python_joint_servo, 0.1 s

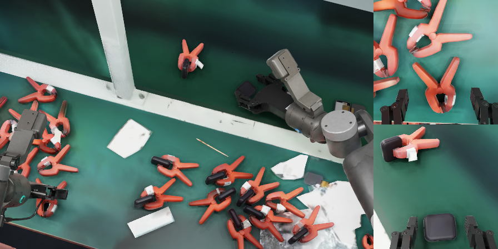R joints 67 22 -90 -54 65 11 21, 617 6 36, 47 69 -55, 83 -56 -1, 56. L joints -62 99 86 -133 -128 36 49, 278 346 58, 26 2 -97, 7 -100 0, 72. Camera 111 3 1049, 35 10 -93, 28 -96 0
right.servo_j([1.162, 0.378, -1.578, -0.938, 1.127, 0.189, 0.368])
right.gripper.move(0.056)
left.servo_j([-1.088, 1.730, 1.499, -2.324, -2.238, 0.635, 0.861])
left.gripper.move(0.072)

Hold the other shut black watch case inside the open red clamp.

right.servo_j([1.158, 0.365, -1.584, -0.906, 1.116, 0.163, 0.391])
left.servo_j([-1.078, 1.694, 1.514, -2.308, -2.261, 0.563, 0.903])
